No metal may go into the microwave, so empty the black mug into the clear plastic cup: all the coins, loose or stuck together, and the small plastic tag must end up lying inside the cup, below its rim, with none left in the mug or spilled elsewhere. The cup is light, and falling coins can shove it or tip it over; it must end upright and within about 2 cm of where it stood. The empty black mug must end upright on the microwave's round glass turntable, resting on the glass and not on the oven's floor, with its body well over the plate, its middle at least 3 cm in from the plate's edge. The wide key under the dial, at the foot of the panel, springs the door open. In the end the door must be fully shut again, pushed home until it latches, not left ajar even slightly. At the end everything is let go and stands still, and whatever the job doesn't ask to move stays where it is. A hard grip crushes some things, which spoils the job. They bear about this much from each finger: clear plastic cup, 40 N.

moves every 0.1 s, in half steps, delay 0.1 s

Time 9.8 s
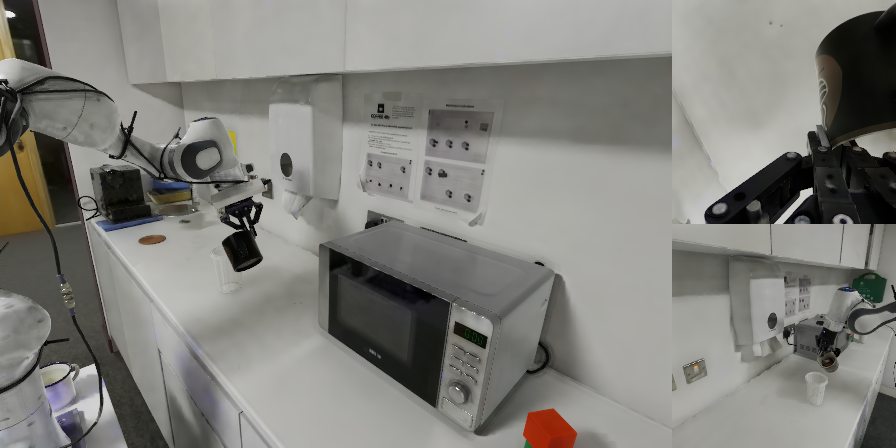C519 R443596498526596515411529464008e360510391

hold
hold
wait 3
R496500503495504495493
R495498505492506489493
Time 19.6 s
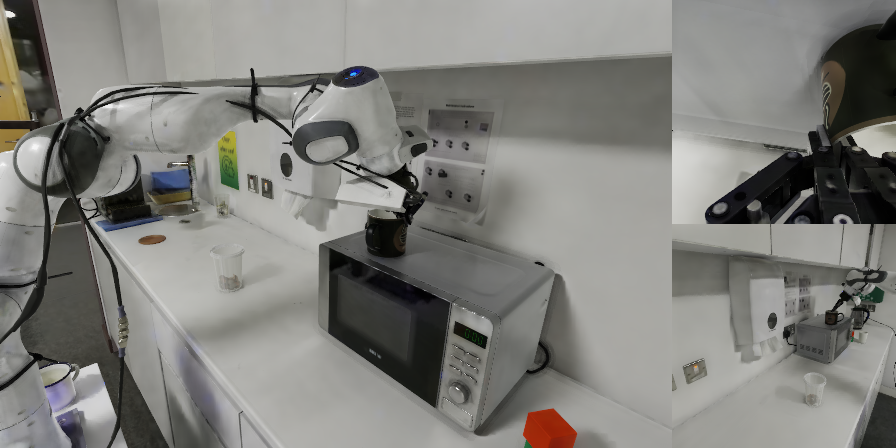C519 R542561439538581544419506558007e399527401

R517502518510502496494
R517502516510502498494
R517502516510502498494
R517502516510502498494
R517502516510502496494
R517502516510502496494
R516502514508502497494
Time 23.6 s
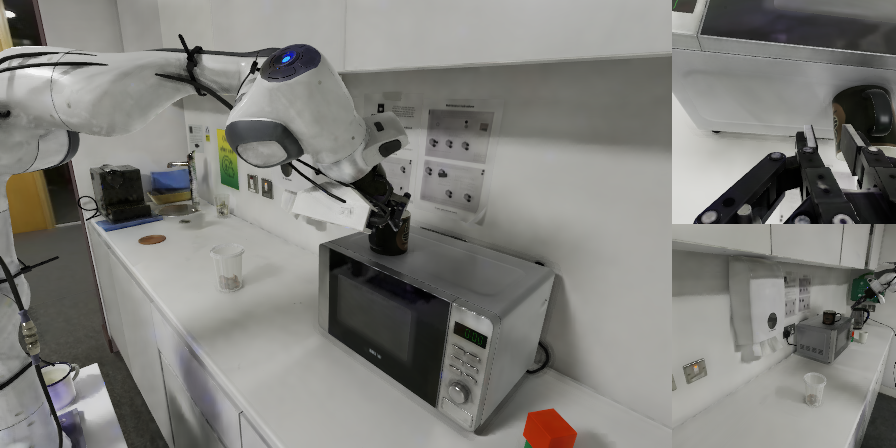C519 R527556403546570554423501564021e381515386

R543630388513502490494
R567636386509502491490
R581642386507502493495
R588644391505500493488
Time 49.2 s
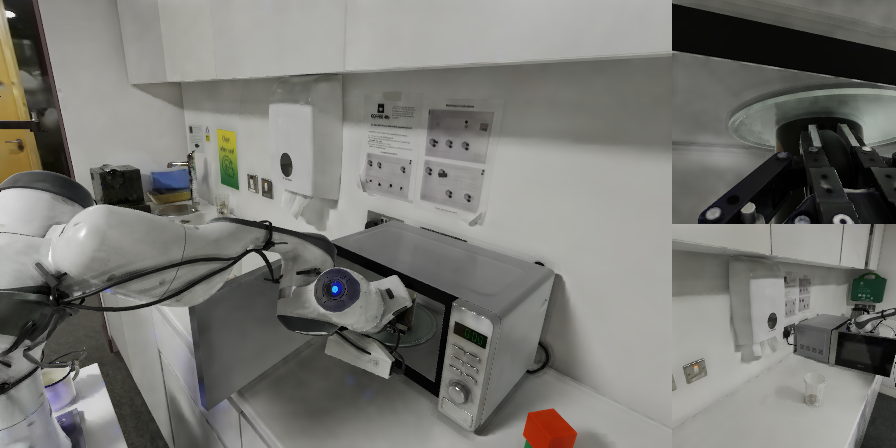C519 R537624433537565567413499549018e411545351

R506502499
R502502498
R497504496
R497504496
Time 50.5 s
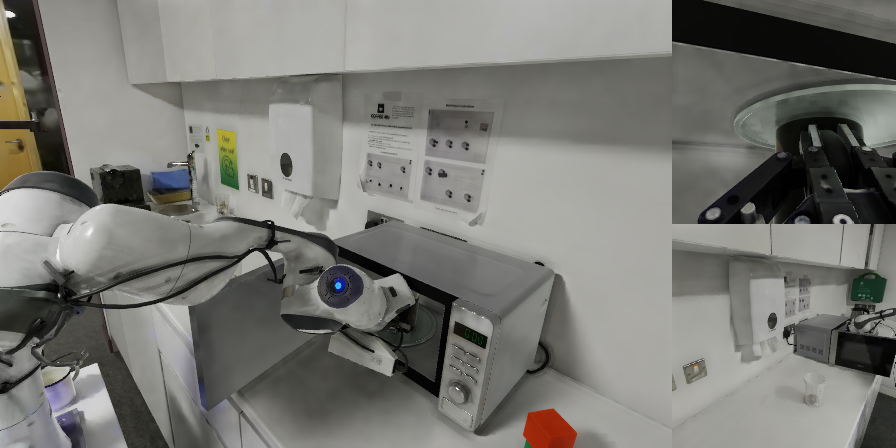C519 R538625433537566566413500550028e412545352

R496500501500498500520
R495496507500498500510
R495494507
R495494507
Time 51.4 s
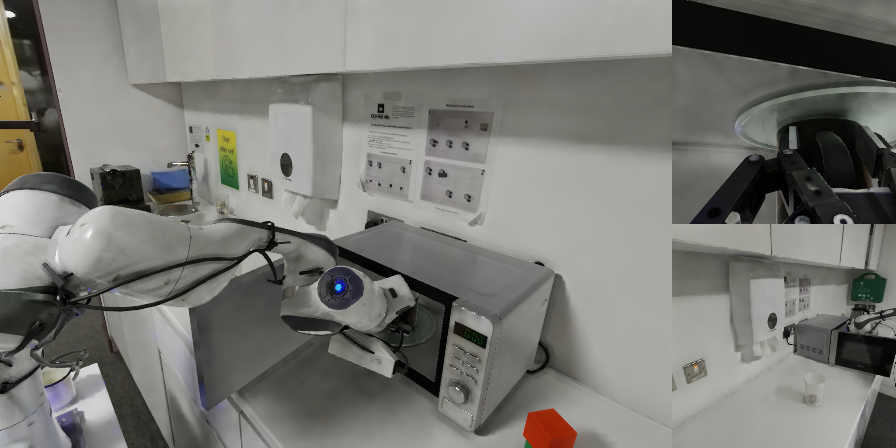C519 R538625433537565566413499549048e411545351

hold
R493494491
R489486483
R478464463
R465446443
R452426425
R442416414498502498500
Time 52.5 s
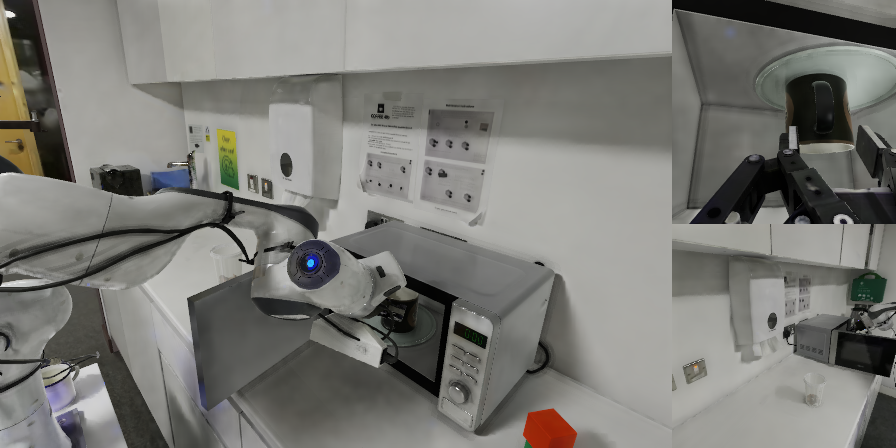C519 R528599416542561567415500553048e392534342

R414380432500522502500
R416384432500524502500
R425396435502524502500
R432404440502522502500
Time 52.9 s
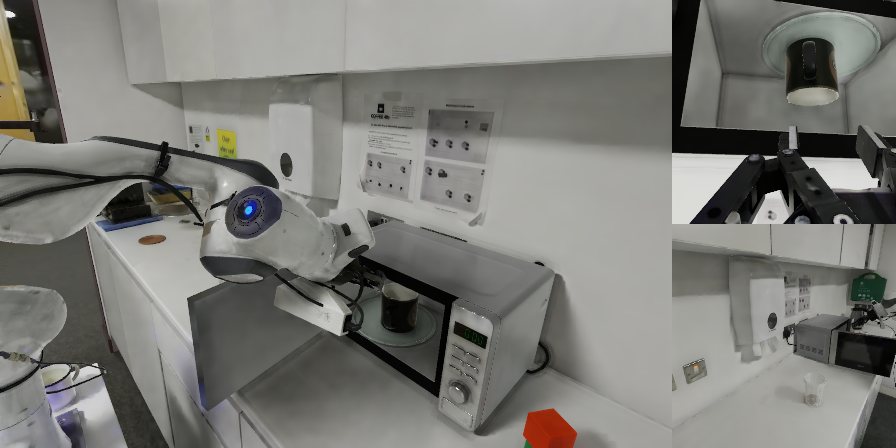C519 R517578406550560563421501561048e373525342

R448432454504518501500
R462452467504514501500
R477476483504510501500
R487492494505506503500
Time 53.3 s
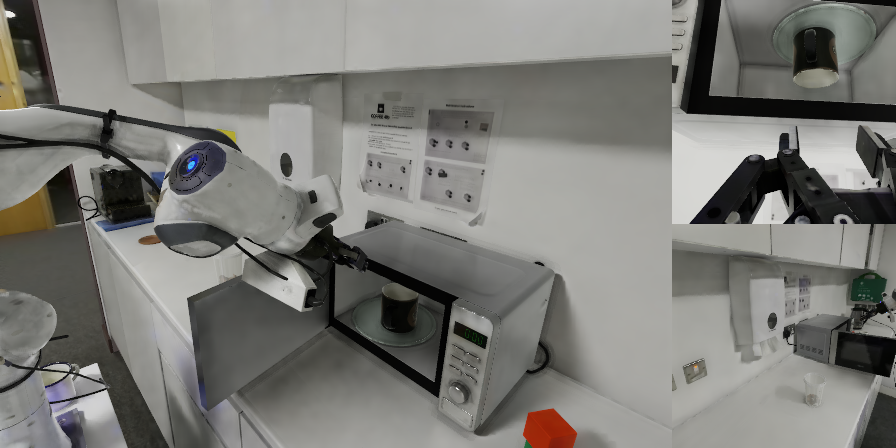C519 R511568400554559559425502566048e361521343

R493498497505504503500
hold
hold
R499498496
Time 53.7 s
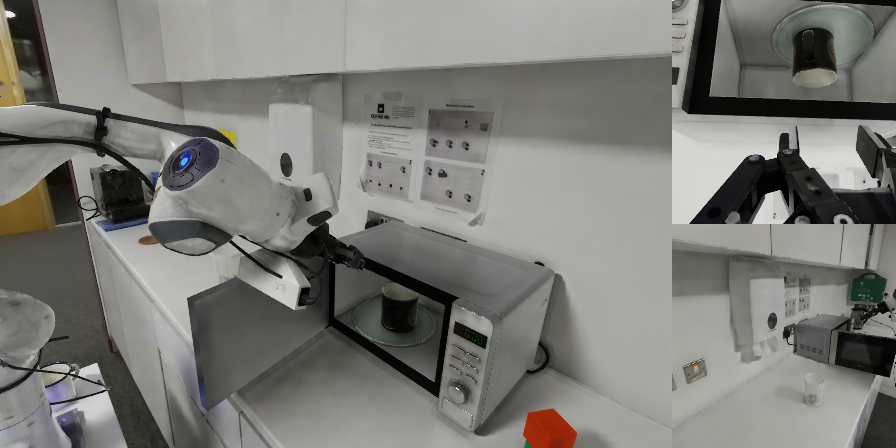C519 R510568400554560559426501567048e360521343

hold
hold
hold
hold
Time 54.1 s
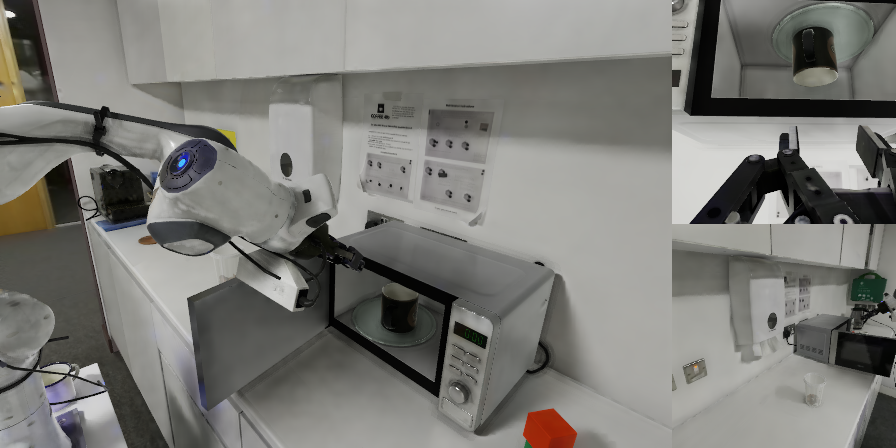C519 R510568399554559560427499568048e360520343

hold
hold
hold
R488498502498502500500
R479498505498506502500
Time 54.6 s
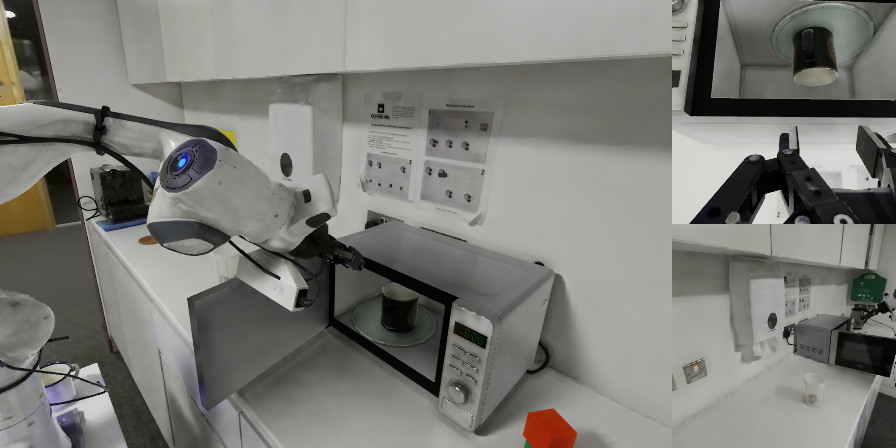C519 R510568399554559559427499568048e358520344

R451500510495518509489
R429500513492528513489
R411504514488538516484
R403508513484544517492
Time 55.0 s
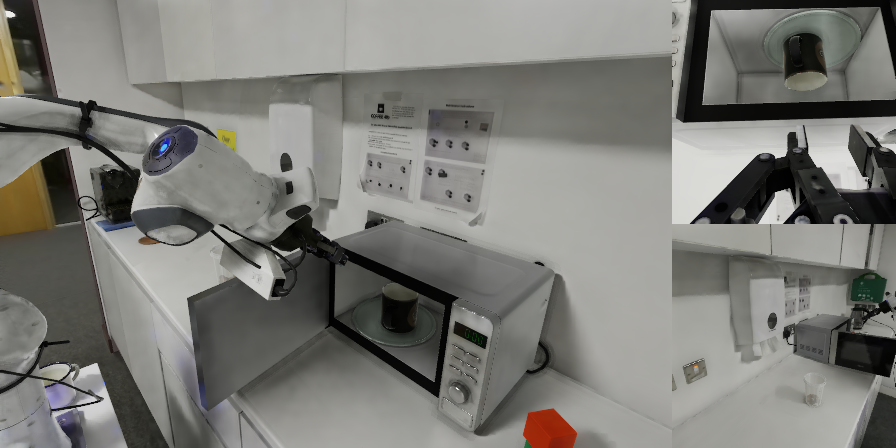C519 R500567402555564554433496574036e349517349

R395508513483548519484
R386504512483550519490
R371496514483554519480
R351490517485556521488
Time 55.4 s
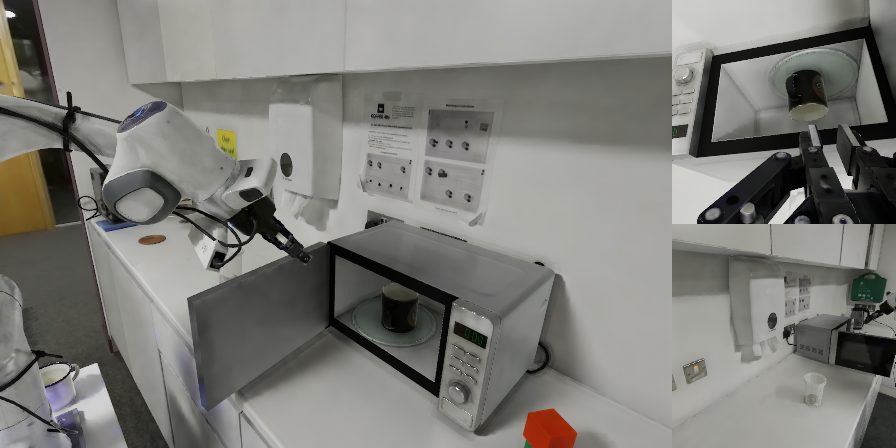C519 R485570407557576533453496588017e333515362

R337488530485554523484
R330490539485552523493
R342504551489540518495
R361520558490532516500
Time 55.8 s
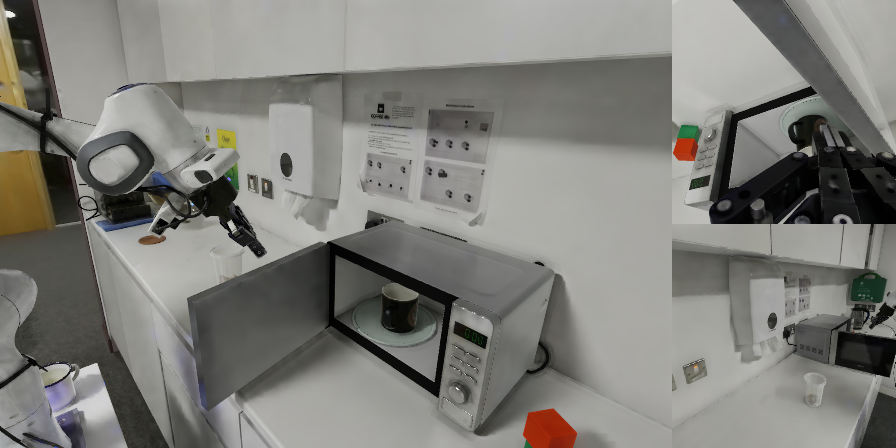C519 R462571415549586514477498597001e318518371

R409552537493520507500
R450576514496514503500
R488588488500508498500
R514588475501504494500
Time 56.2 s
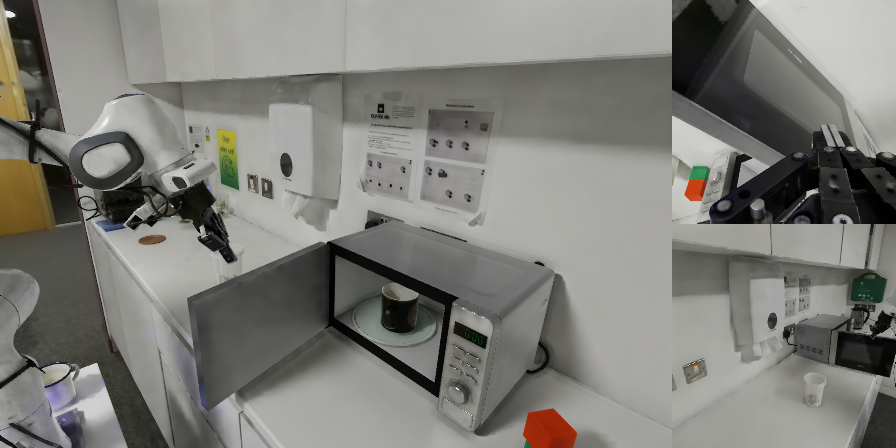C519 R450583421543590507485499599001e311521373

R540556461500500490500
R561526450500498490500
R584498428503492481500
R601482409504486473500
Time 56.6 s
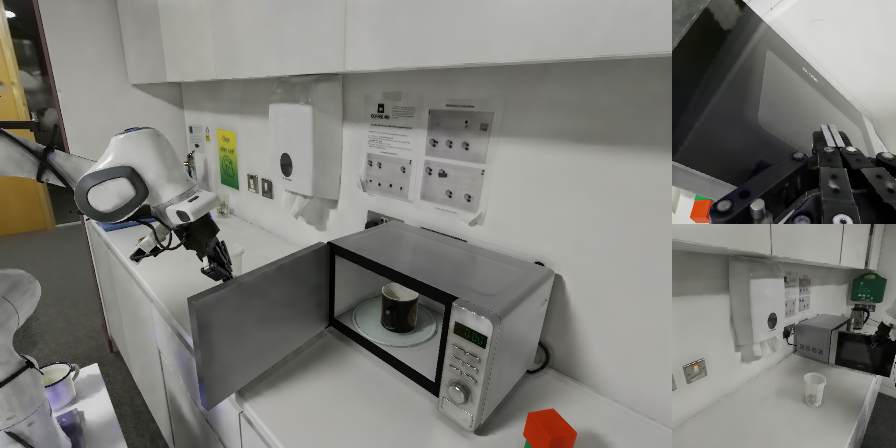C519 R455593414544590507486499599001e315519374

R618480390505482465500
R630482376504478461500
R639484383504478461500
R648484398504478463500
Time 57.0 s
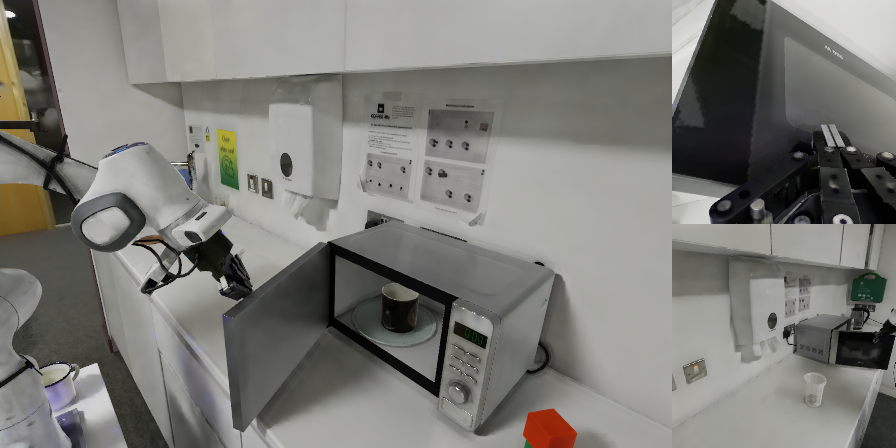C519 R472593395556581514479498598001e324516370

R651482428505478467500
R656476447505480469500
R652474464504482473500
R646474473502486473500
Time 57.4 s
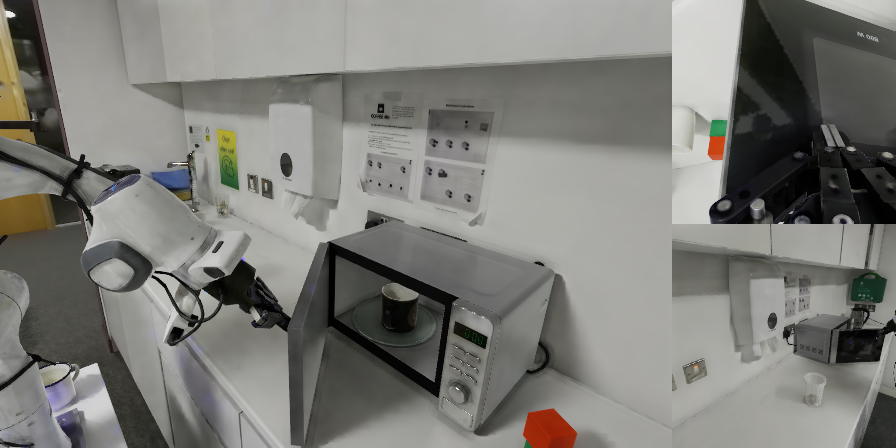C519 R490594384565573523470497595001e341514362

R637472481502488475500
R629472486502488475500
R626472490503488477500
R625474495503488477500
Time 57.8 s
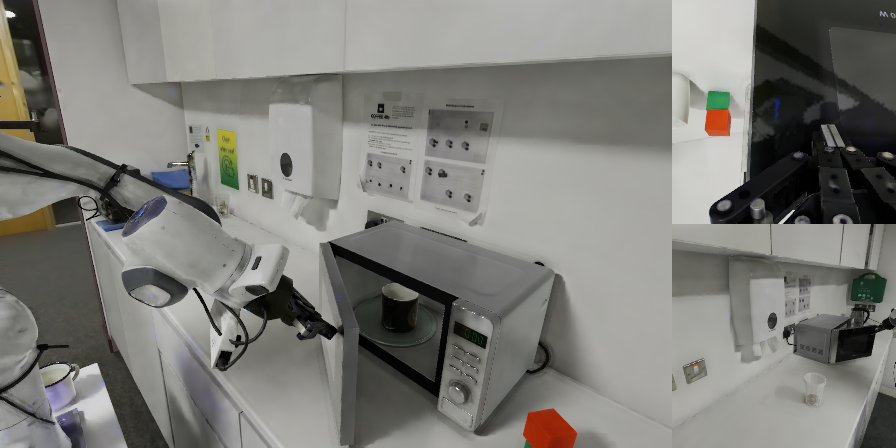C519 R507593381570566528465498594001e357515355

R621476499505488479500
R618478506507488479500
R609480511507488481500
R602484516509490482500
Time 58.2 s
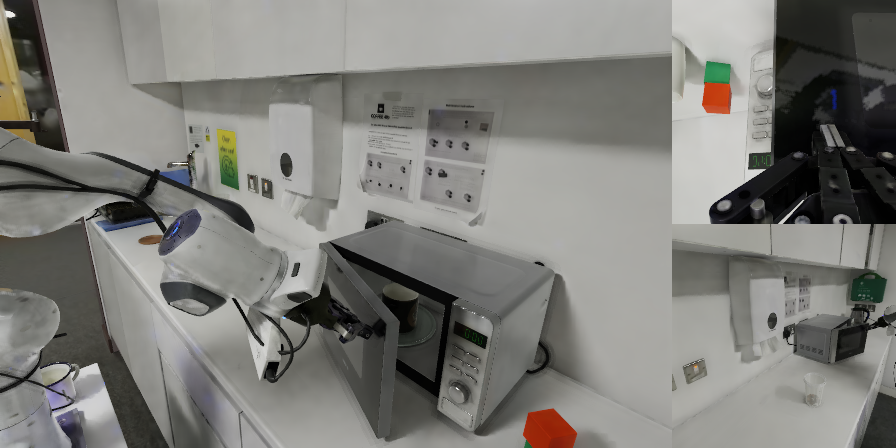C519 R522592381573561531461500592001e370519350

R594488520509490482500
R589490522507490483500
R579492524508490485500
R573494527506492485500
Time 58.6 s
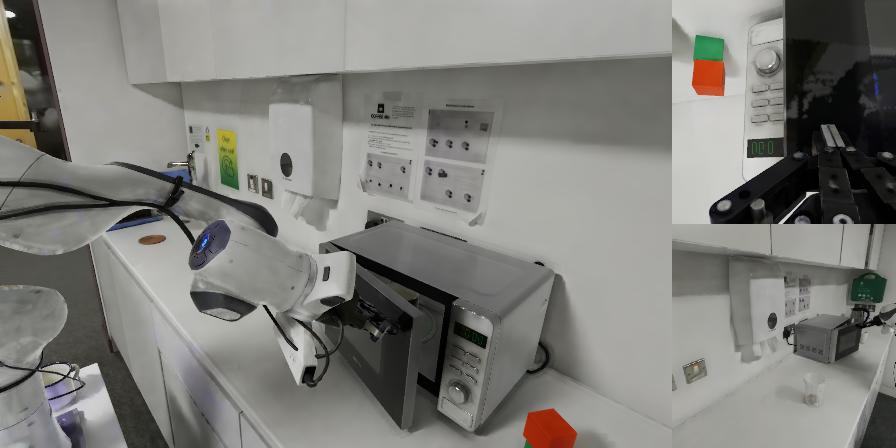C519 R532590383575556536458499591001e379524346

R567494528504492487500
R565496528502492488500
R561498527502492489500
R559498527500492490500
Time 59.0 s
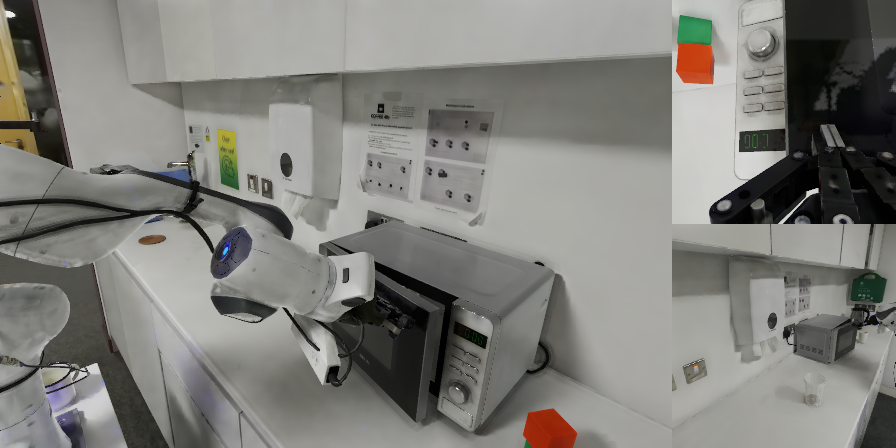C519 R538590386576553539456498590001e385528344

R557500527499492492500
R557502527499494492500
R555504530499494494500
R554504532497494494500
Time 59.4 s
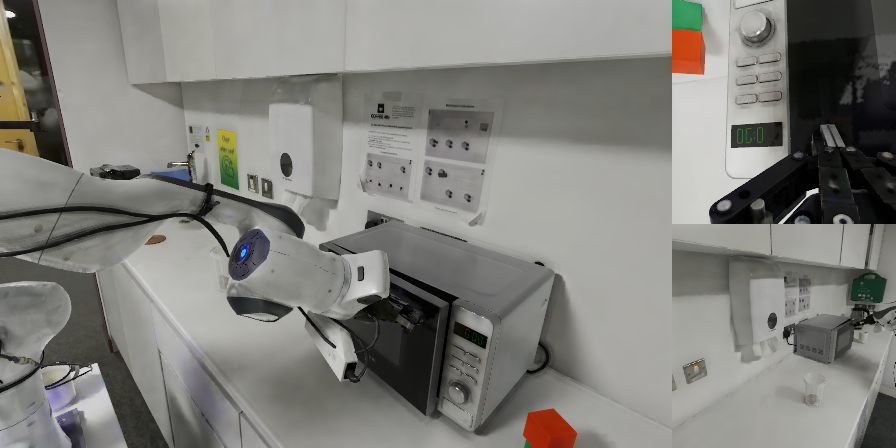C519 R543590389576551540455498589001e389530345

R552502536499494494500
R553500542499494496500
R547498541501494496500
R540498536501494496500
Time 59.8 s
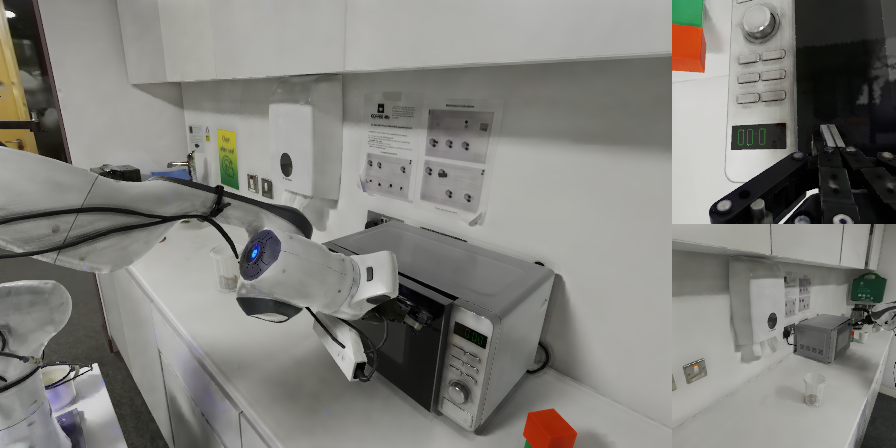C519 R546590390576552539454499589001e392531346

R534498533501494496500
R529498530501496496500
R529498528501496496500
R527498528501496496500
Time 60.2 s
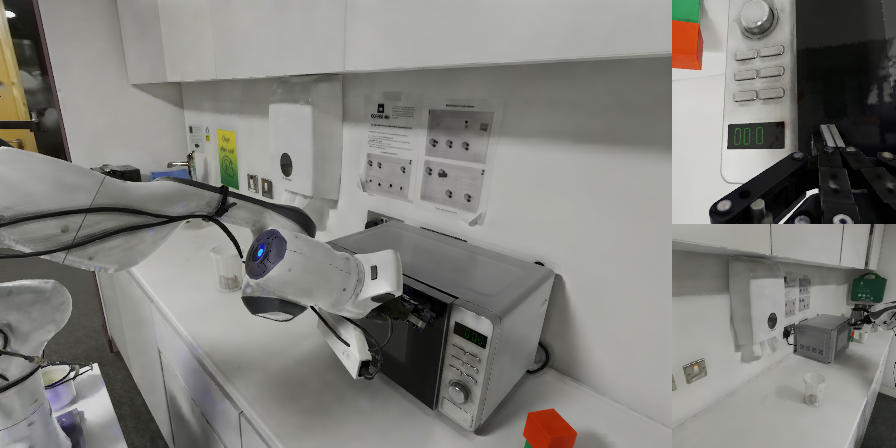C519 R547590391576551540454500589001e393531347

R524498527
R520498523
R515498518
R513496520
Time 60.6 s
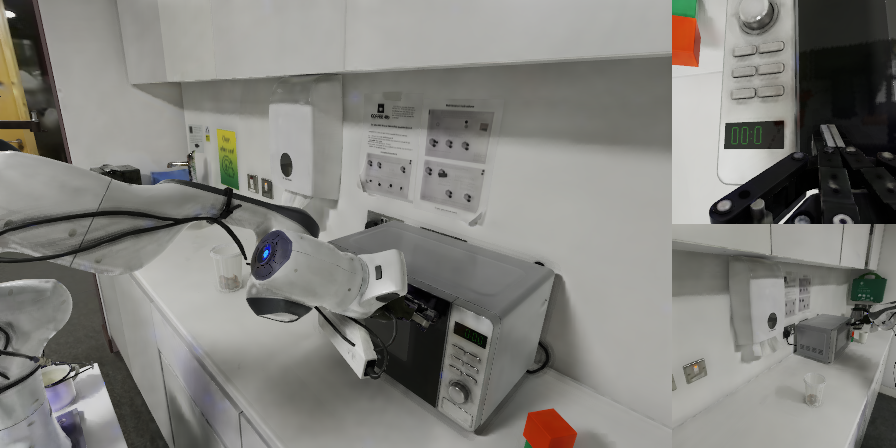C519 R549590391576551540453500589001e394532347

R513496520
R513496520
R513496520
R513496520
R513496520
R513496520
R513496520
R513496520
R504490515
R498484511
R473468496
R451454481502496500500
R429438471497494509521
R413442459489492518521
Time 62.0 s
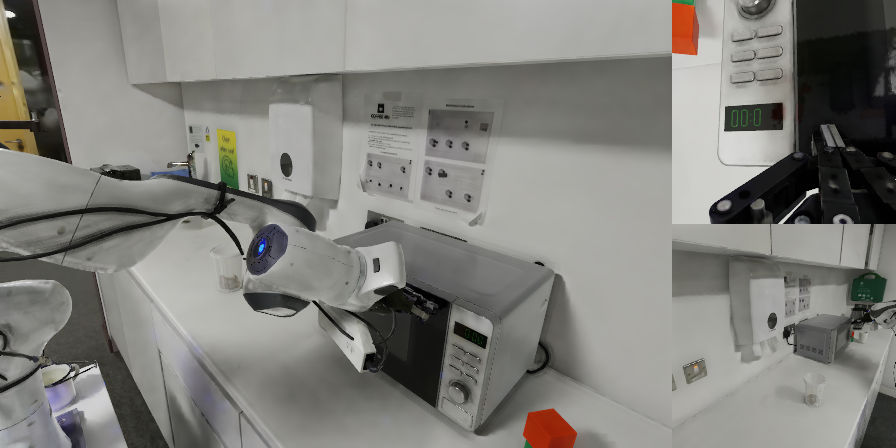C519 R547583390576549543452498588003e390530346

R409444460480490527540
R408446468473490537540
R415452477470492539540
R426454477468494539540
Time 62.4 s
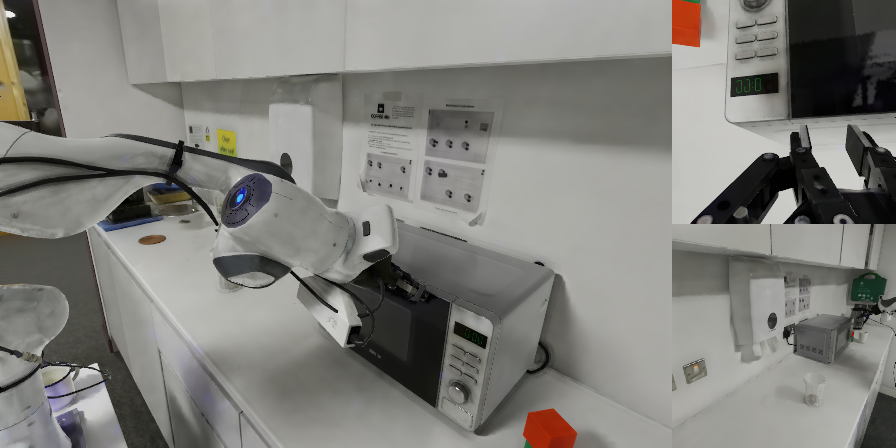C519 R536571386566560546445497583043e379523348

R442470479473498533540
R456484481478500526535
R469502485484502517525
R478514487490502512516
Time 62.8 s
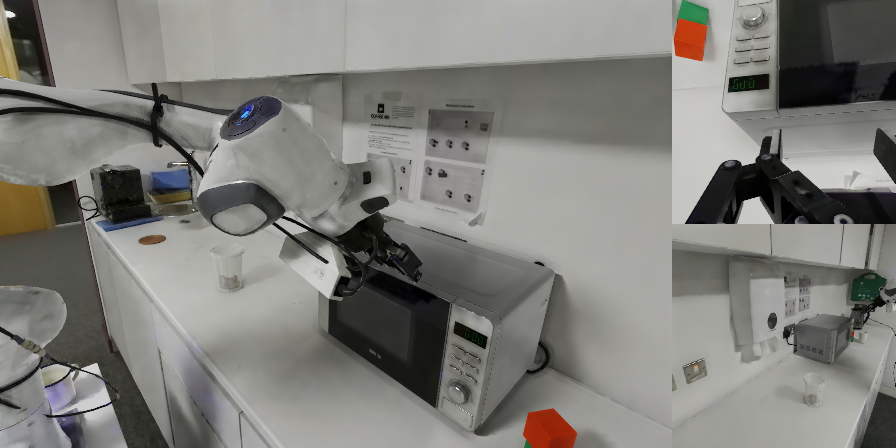C519 R530564385557571541443499582082e375518356

R482520489493502507506
R484520488493502507500
R486518490495502507500
R487518492495502505500
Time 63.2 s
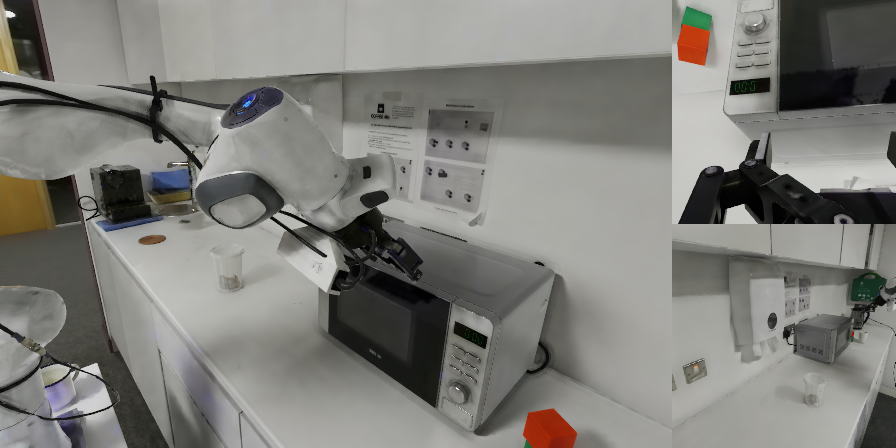C519 R529564384556572540442499582088e374517357

R489514494495504505500
R491512497496502503500
R494512499
R496510501
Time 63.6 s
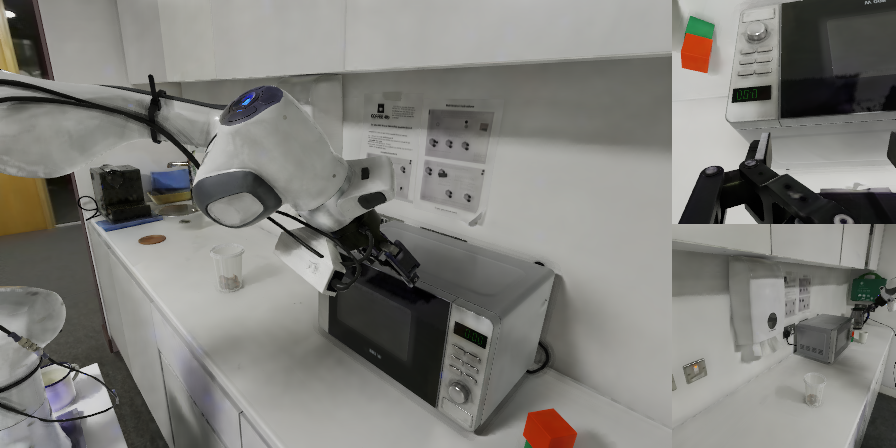C519 R528565383555574539443500582088e374517358

R500506500
hold
hold
R504496499
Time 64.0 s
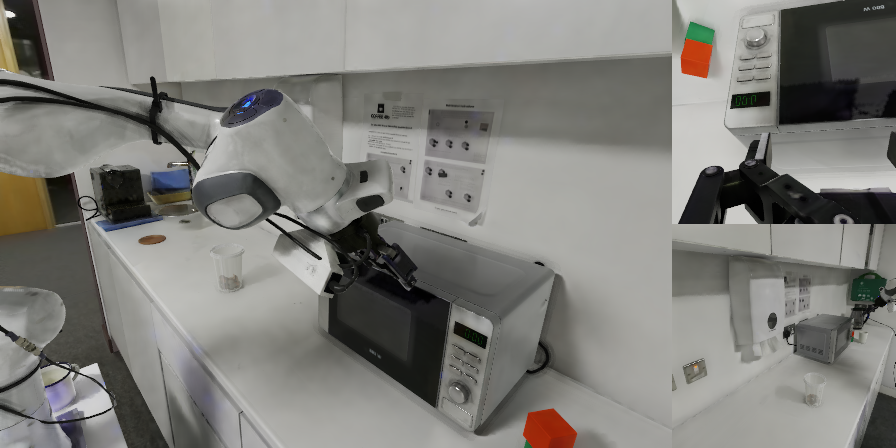C519 R528566383555575538443500582088e373516358

R504496499
R504496499
R504496499
R504496501
R502498502
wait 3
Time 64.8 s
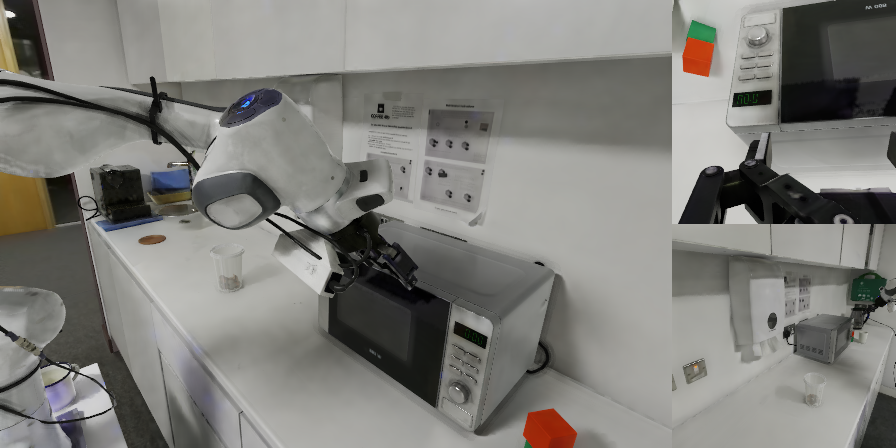C519 R528566383555574538443500582088e373516358

hold
hold
hold
hold
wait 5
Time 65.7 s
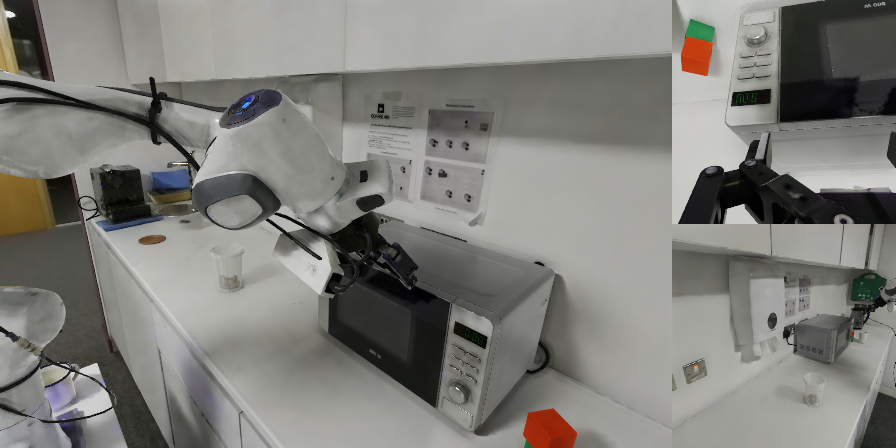C519 R528566383555574538443499582088e373517358

hold
hold
hold
hold
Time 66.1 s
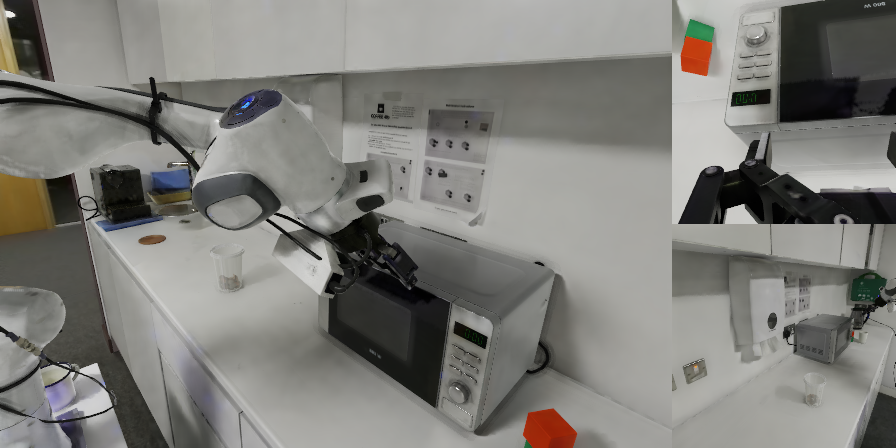C519 R528566383555574538443499582088e373517358

done
